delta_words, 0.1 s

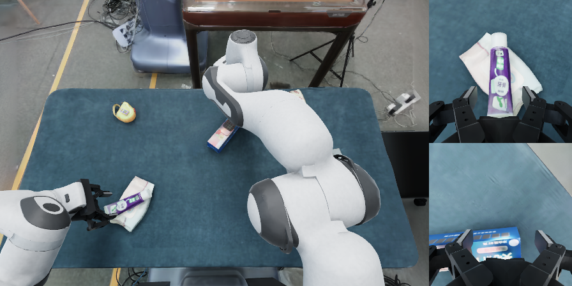R 80 802 511, 0 100 -1, 71 1 71, 85. L -332 773 109, 39 91 17, 40 0 -92, 62. Camera 874, 0 92 39, 100 0 0

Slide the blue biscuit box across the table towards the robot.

R left 1 down 3 tipaway 0 close 1 L right 0 tipaway 0 open 1
